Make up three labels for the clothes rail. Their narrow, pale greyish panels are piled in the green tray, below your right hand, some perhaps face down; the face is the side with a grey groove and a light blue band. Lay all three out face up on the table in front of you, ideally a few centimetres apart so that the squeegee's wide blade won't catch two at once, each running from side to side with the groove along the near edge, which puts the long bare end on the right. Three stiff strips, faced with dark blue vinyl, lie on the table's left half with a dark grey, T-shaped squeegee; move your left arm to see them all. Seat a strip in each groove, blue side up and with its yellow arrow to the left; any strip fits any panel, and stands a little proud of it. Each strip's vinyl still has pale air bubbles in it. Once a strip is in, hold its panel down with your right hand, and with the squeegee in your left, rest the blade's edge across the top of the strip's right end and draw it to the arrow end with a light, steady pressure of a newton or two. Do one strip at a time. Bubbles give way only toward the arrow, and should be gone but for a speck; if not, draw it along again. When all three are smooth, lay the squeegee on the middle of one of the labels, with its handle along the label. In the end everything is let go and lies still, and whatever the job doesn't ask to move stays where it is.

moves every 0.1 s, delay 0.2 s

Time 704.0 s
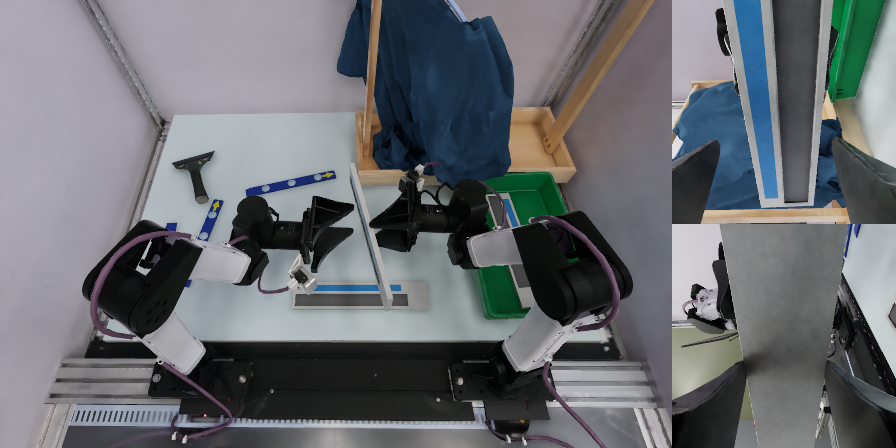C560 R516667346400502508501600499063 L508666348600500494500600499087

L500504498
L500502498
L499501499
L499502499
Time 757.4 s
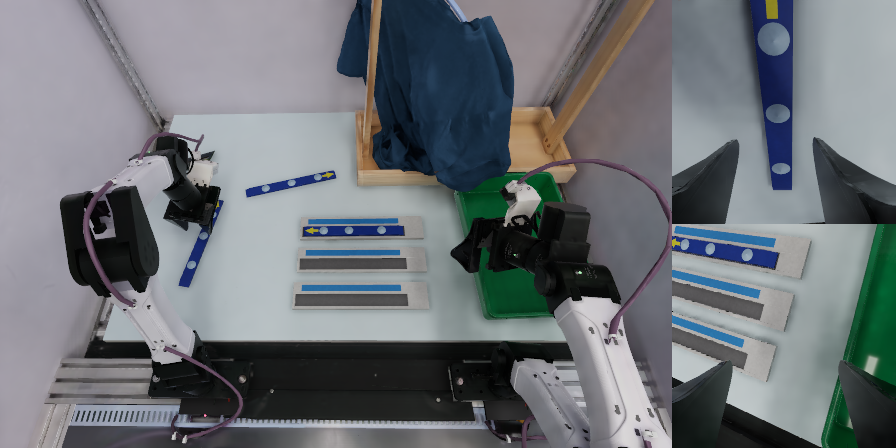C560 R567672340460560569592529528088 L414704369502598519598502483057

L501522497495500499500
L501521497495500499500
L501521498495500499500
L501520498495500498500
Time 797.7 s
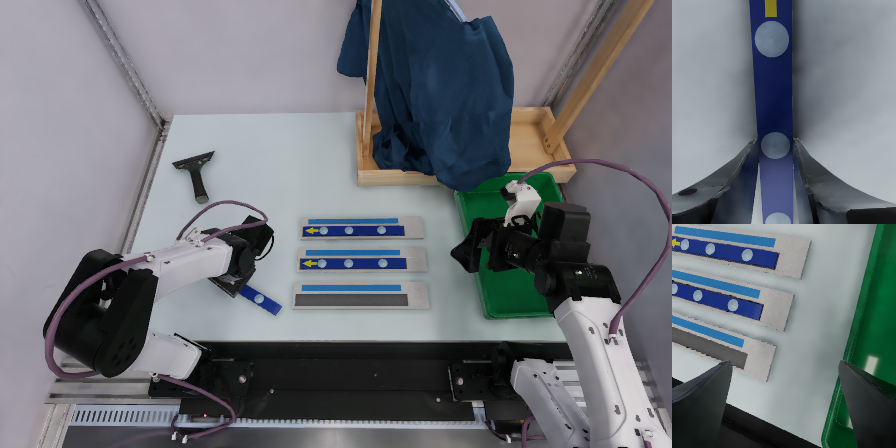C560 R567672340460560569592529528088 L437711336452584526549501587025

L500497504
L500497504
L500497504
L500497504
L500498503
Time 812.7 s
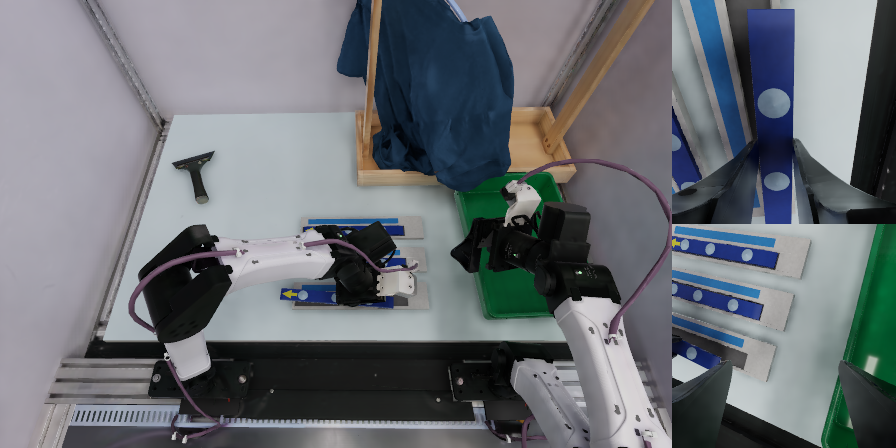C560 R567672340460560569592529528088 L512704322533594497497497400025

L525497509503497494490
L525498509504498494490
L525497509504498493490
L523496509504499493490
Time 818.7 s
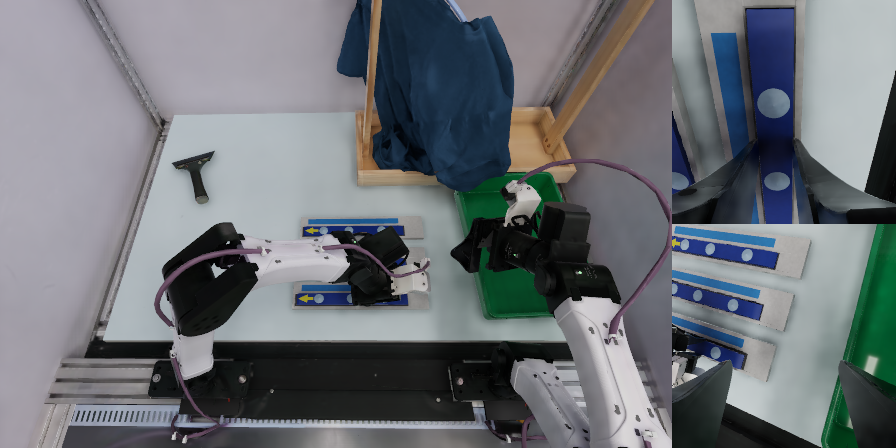C560 R567672340460560570592529528088 L519708325538593501502500400025

L499503499
hold
hold
hold
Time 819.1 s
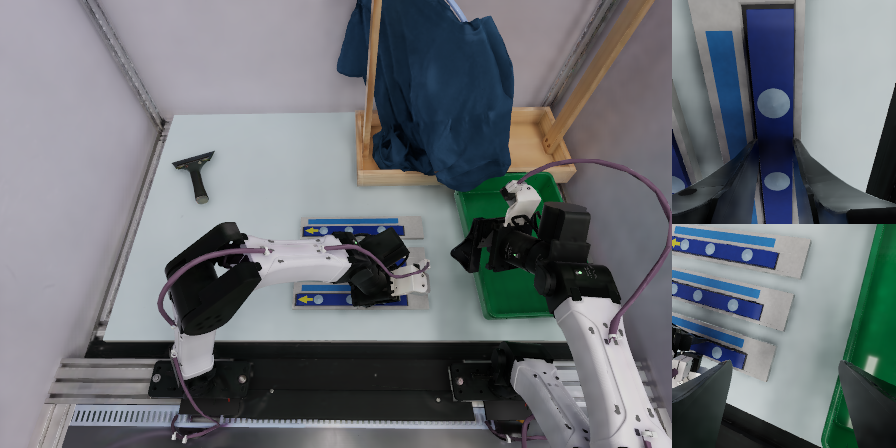C560 R567672340460560570592529528088 L519709325537593500502499400025

L499501500499500501514
L499501500499500501512
L499501500499500501511
L499501498
L499501498
L499501498
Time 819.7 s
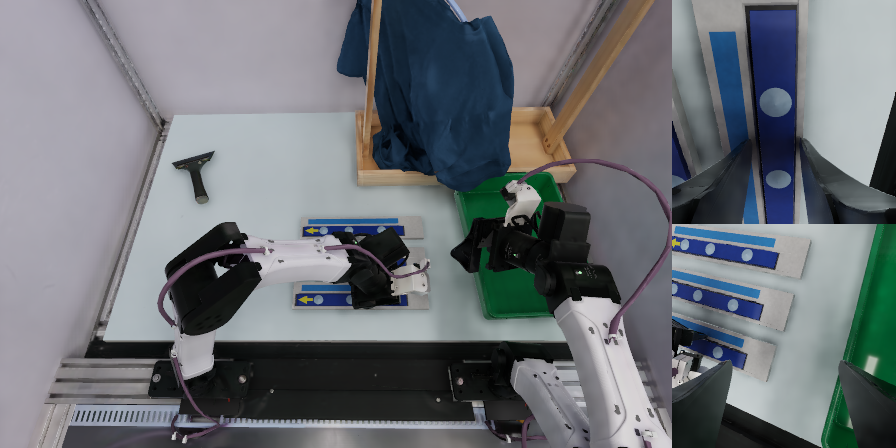C560 R567672340460560570592529528088 L519709325537593501502500400037

L499501498
L500499498
L500497498499500500500
L501492499500500498500
L502488499501500497500
L503482500501500495500
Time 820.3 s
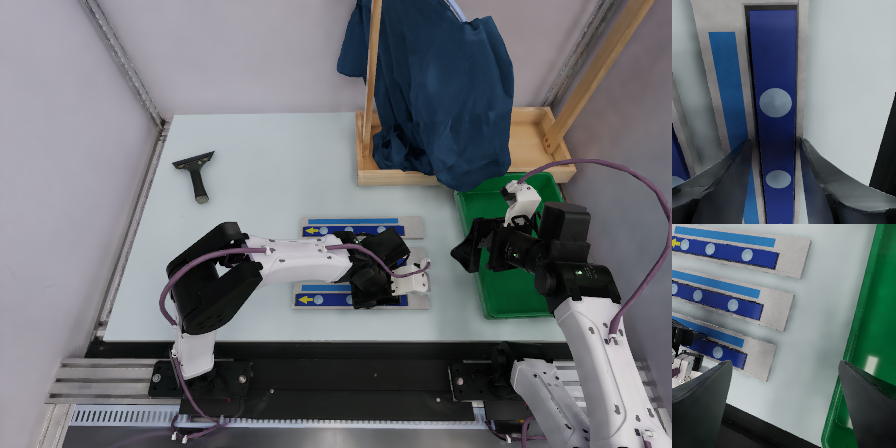C560 R567672340460560570592529528088 L519709325536593500502500400037

L504476500502500494500
L500467504503494496500
L496458506504488498500
L484450516506480500500
L475444527508475501500
L466449532508474501500
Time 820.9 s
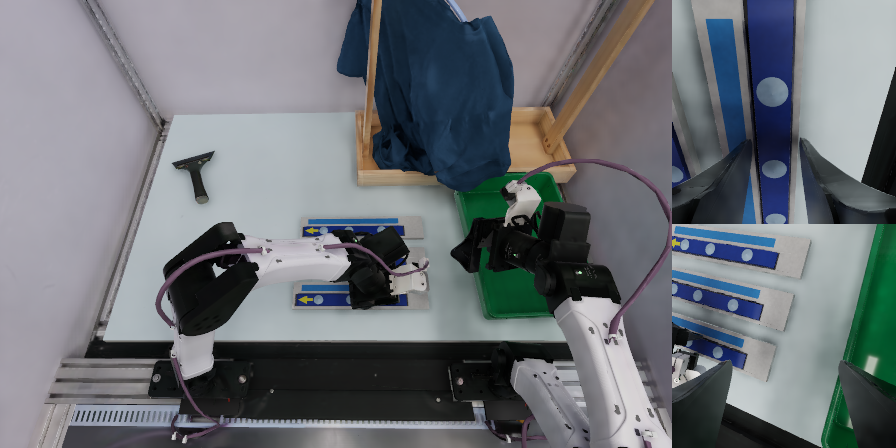C560 R567672340460560570592529528088 L517706325533594502507499400037

L460457536508474502500
L460465534508476502500
L461473532508478502500
L461477531509479501500
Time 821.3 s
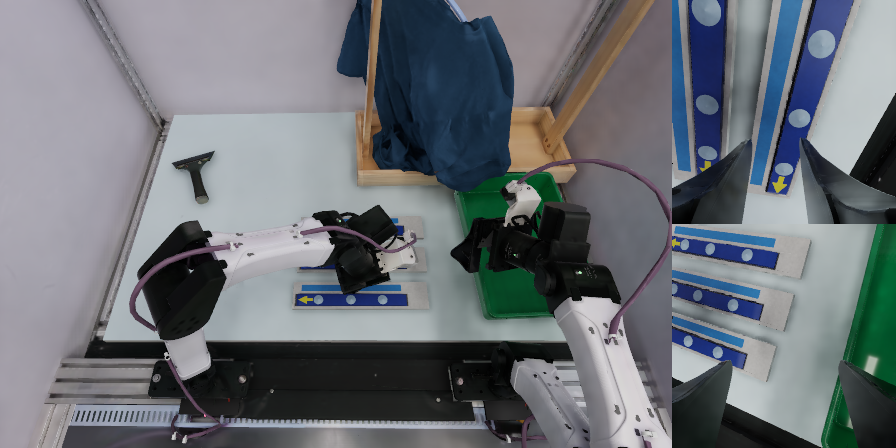C560 R567672340460560570592529528088 L507697333528595512529504404037

L461480532509479500500
L457484532509479501529
L456486532509479501529
L458488530509480502521
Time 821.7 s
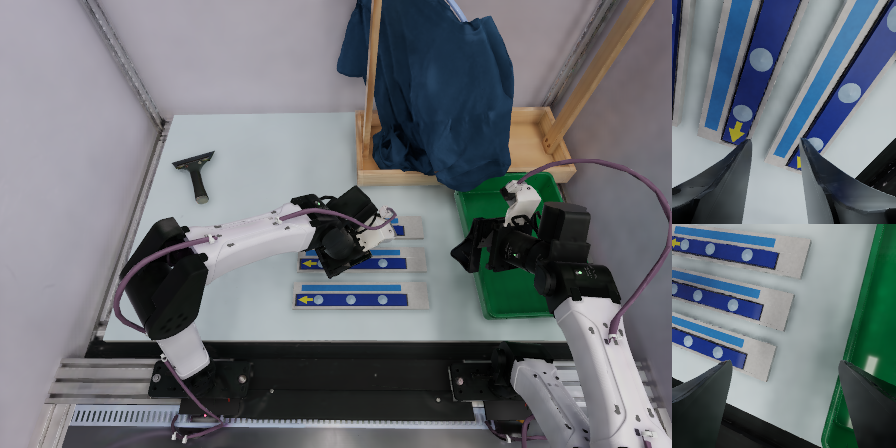C560 R567672340460560570592529528088 L497694342522595521545509411043

L458487531511480501500
L459486532512480500500
L459486533513480499500
L461484536514480497500
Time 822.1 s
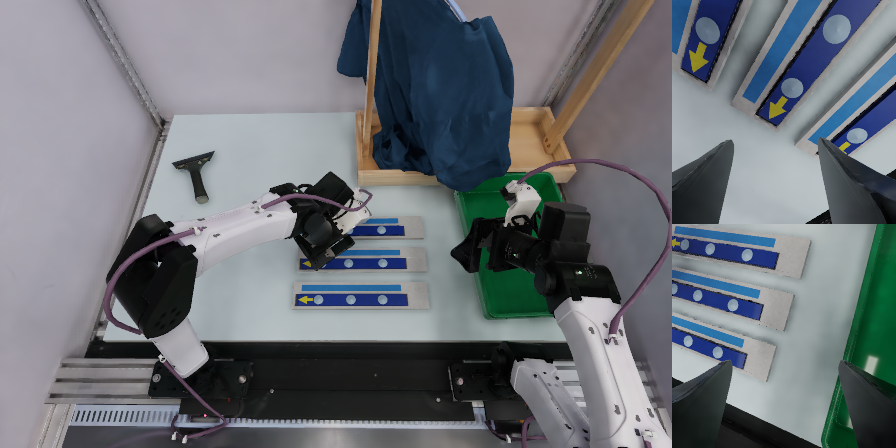C560 R567672340460560570592529528088 L484695349514595527559514421065

L462484538516480497500
L463484537516481497500
L463484538517481497500
L462484539517480497500
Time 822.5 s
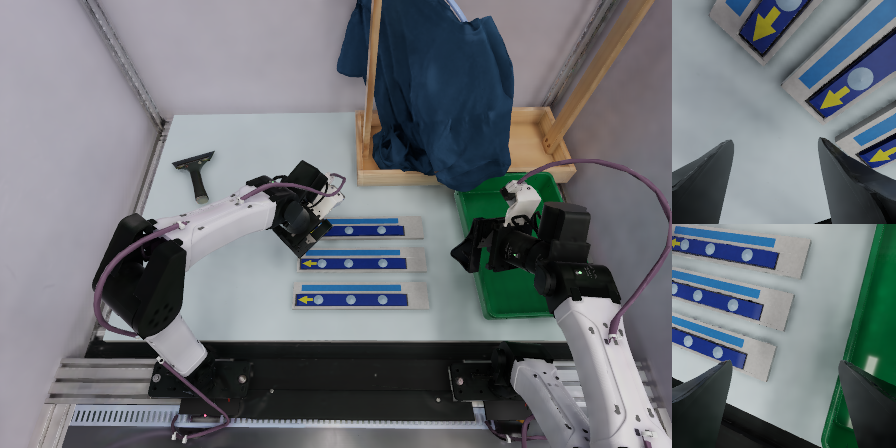C560 R567672340460560570592529528088 L473695356508594533571518432065

L463483538517481497500
L462483539518481497500
L462483539519481496500
L462483538519481496500
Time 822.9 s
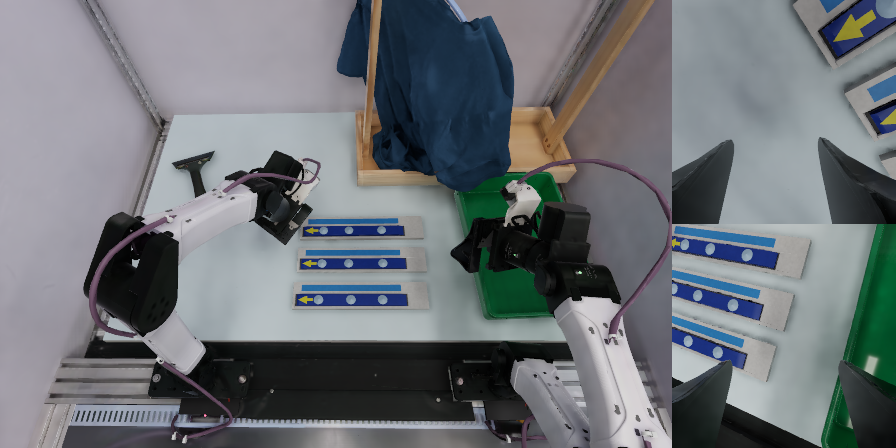C560 R567672340460560570592529528088 L462695365502591541581522446065

L461482539520481496500
L461481540520481496500
L462482540520481497500
L461482540520481496500
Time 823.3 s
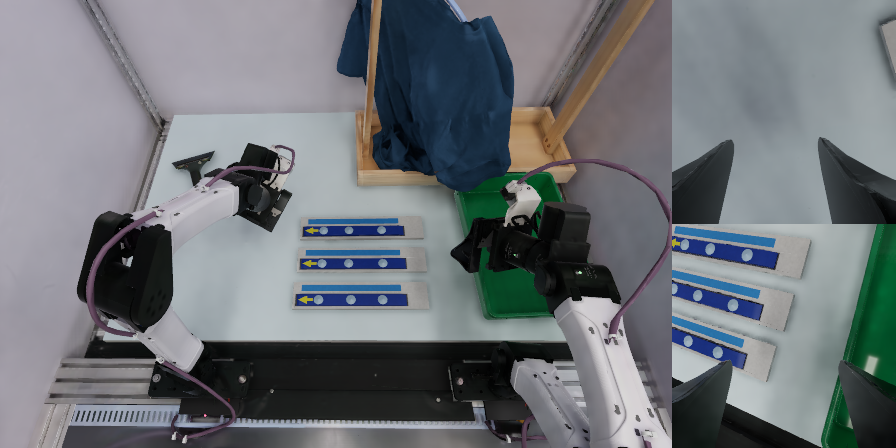C560 R567672340460560570592529528088 L449695374496587550590525464065

L460485540520482496500
L461488538519482496500
L460491538519482496500
L460490538519483496500
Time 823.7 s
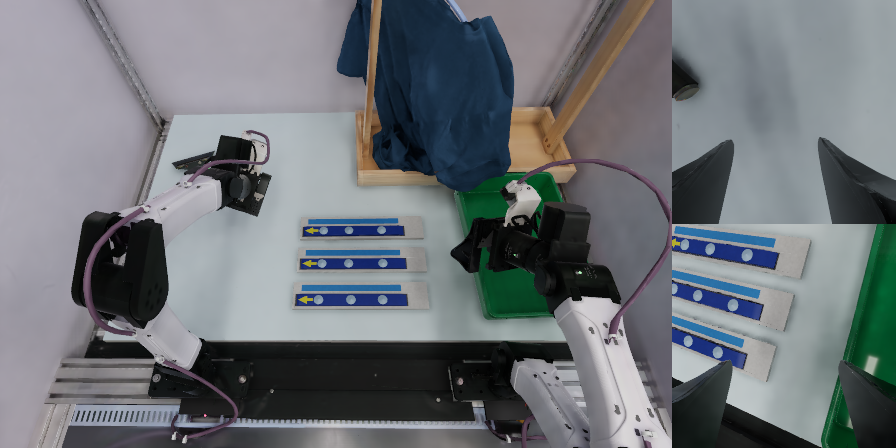C560 R567672340460560570592529528088 L438693384491580559595525482065

L460489538519483496500
L459487539520483495500
L460486540521483494500
L463483540522484494500
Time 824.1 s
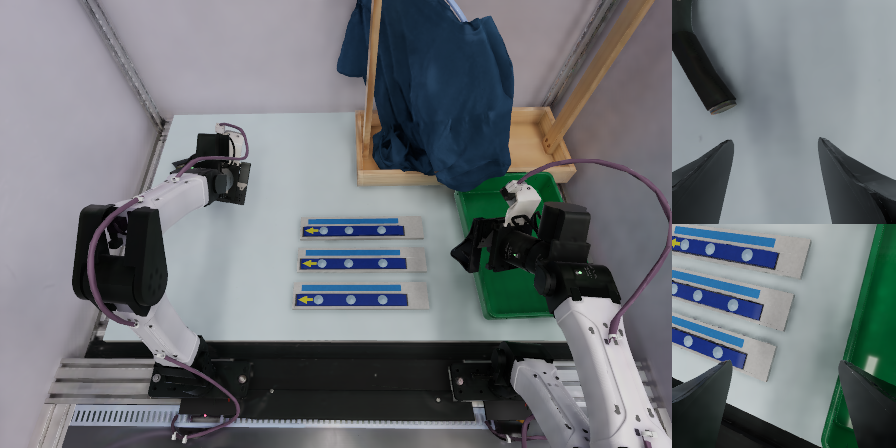C560 R567672340460560570592529528088 L426695391484575564597523498065

L464482542524484493500
L466480543526485493500
L470479541525487493500
L474478538525488494500
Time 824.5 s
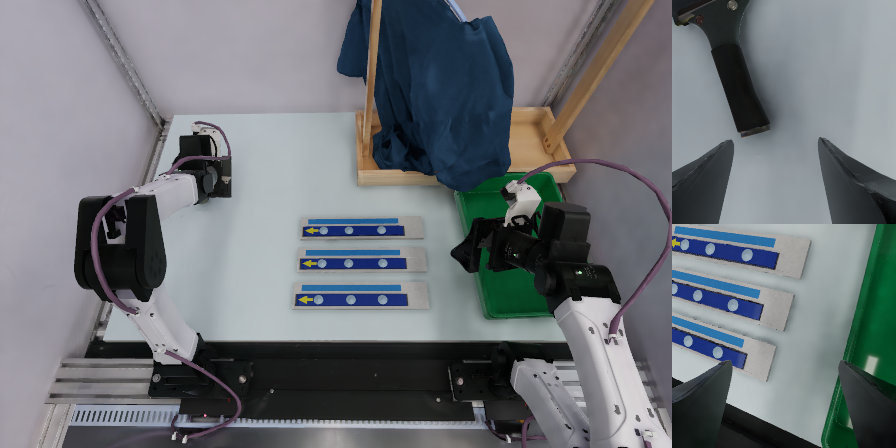C560 R567672340460560570592529528088 L416698397478570568597519512065

L478477534523490494500
L482476531522491495500
L484476527520492496500
L486476524518493497500
